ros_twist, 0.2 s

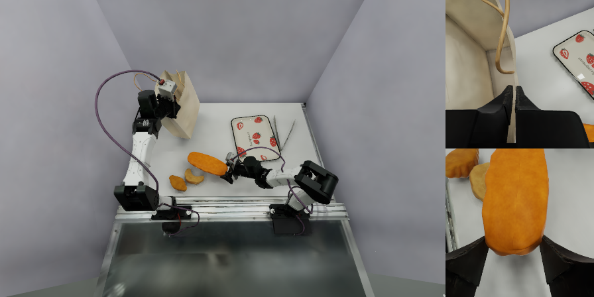R 201 33 93, 33 88 -34, 94 -35 0, 71. L 415 248 360, 86 -38 -33, -41 -91 -2, 3. Camera -172 46 972, 50 -1 -86, -1 -100 0

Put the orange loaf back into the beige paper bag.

right_twist: {linear: {x: 0.005, y: -0.031, z: -0.020}, angular: {x: -0.15, y: 0.46, z: -0.19}}
right_gripper: {position: 0.031}
left_twist: {linear: {x: 0.002, y: 0.025, z: -0.004}, angular: {x: 0.55, y: -0.18, z: -0.01}}
left_gripper: {position: 0.000}
